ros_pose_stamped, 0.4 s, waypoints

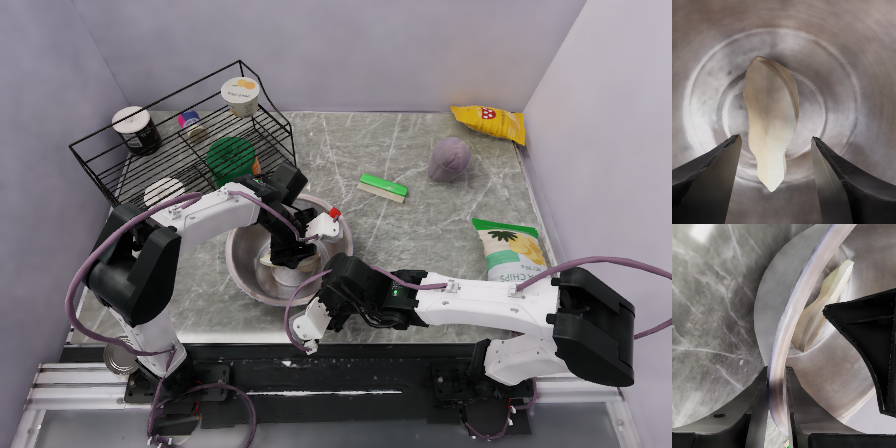R 169 12 101, 24 61 -76, 59 53 61, 15. L 270 78 65, -5 -44 -90, -100 0 5, 58. Camera -123 8 861, 51 -2 -86, -1 -100 2
right_pose: {position: {x: 0.1685, y: 0.0117, z: 0.1012}, orientation: {x: 0.336, y: 0.875, z: 0.347, w: 0.001}}
right_gripper: {position: 0.0146}
left_pose: {position: {x: 0.2696, y: 0.0777, z: 0.0653}, orientation: {x: 0.692, y: -0.686, z: 0.140, w: 0.177}}
left_gripper: {position: 0.0585}

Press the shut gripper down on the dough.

right_pose: {position: {x: 0.1684, y: 0.0119, z: 0.1012}, orientation: {x: 0.336, y: 0.875, z: 0.347, w: 0.001}}
right_gripper: {position: 0.0068}
left_pose: {position: {x: 0.2715, y: 0.0764, z: 0.0803}, orientation: {x: 0.693, y: -0.686, z: 0.152, w: 0.161}}
left_gripper: {position: 0.0583}
